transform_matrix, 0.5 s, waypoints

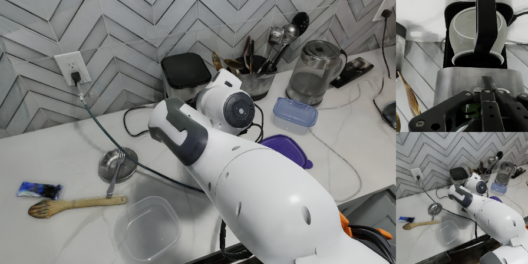R 686 20 209, 76 11 -65, -15 99 0, 0. Camera 99 126 801, 61 -12 -78, -18 -98 1
matrix: -0.638 -0.149 0.756 0.686 -0.098 0.989 0.113 0.020 -0.764 -0.002 -0.645 0.209; gripper: 0.000

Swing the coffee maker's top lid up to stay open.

matrix: -0.638 -0.150 0.755 0.699 -0.098 0.989 0.114 0.022 -0.764 -0.001 -0.645 0.222
